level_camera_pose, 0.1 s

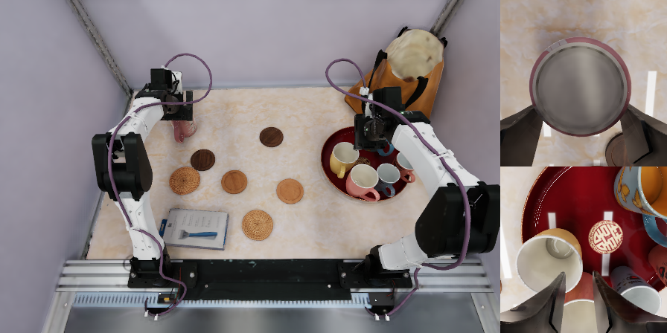R 317 714 467, 1 86 51, 100 0 -1, 30. L -287 755 633, -3 78 62, 100 5 -2, 80. Camera 855, -3 87 49, 100 4 0
R579679367501586551600500499030 L428689408497578562600505498080

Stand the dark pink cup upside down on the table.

R579679367500585552600501499030 L428688409498577563600503499087
